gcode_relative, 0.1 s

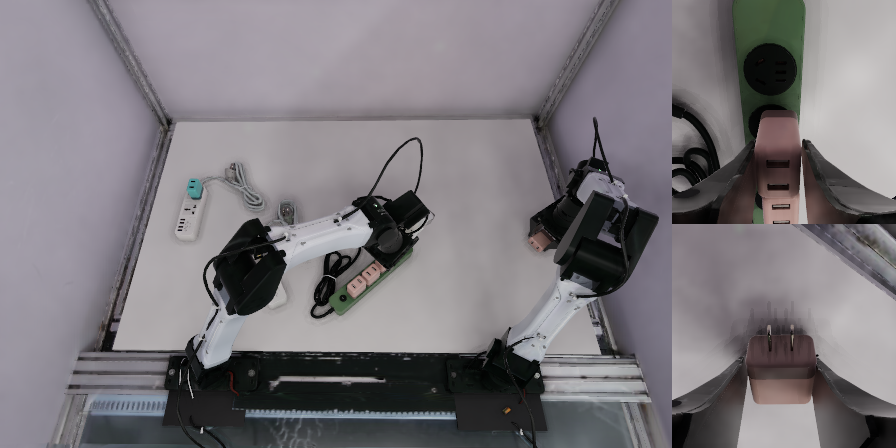R 329 -485 21, 9 -13 -99, -83 -55 0, 41. L 249 -81 69, 22 -27 -94, -74 -67 2, 26. Camera -152 10 945, 49 3 -87, 1 -100 -3

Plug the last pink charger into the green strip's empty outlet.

T1 G91 G1 X0.9 Y1.1 Z14.0 A1.2 B0.4 C-0.5 S0.0
T2 G91 G1 X-0.6 Y0.0 Z-2.9 A0.0 B0.0 C0.0 S0.0
